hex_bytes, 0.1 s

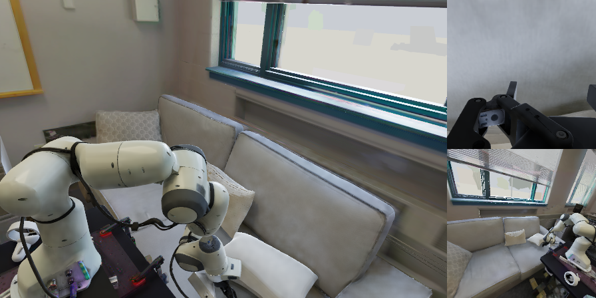R 51 1010 698, 19 97 16, -60 -2 80, 79. Camera 1059, 2 45 89, 100 -4 0

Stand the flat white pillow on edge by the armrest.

79F8088338047E28110C9
